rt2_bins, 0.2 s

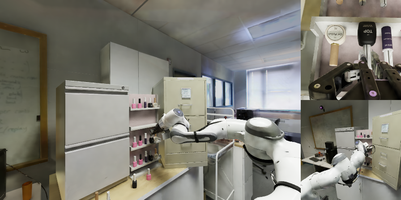R 802 -183 293, 81 -3 -58, 3 100 -1, 15. Camera 35 452 573, 77 -63 1, -63 -77 -1

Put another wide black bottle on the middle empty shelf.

0 134 128 125 127 128 128 255
